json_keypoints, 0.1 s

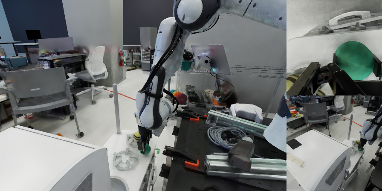R 515 -92 41, -1 1 -100, 3 100 0, 54. Camera 281 512 627, 35 -86 -38, -93 -38 0
{"arm": {"points": [516.6, -93.1, 161.3, 514.1, -129.6, 41.2, 516.3, -55.3, 41.5]}}

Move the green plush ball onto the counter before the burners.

{"arm": {"points": [517.3, -94.9, 152.0, 516.4, -112.0, 32.0, 516.5, -78.1, 32.0]}}
